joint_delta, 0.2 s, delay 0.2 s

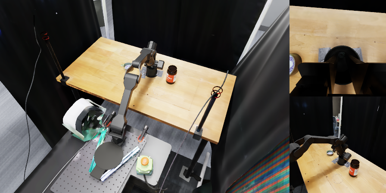R joints 11 147 129 -41 0 0, 606 114 56, 51 9 -85, 18 -98 0, 17. Camera -377 -386 1031, 55 32 -77, 50 -87 0

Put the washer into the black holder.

R499504482526497500496
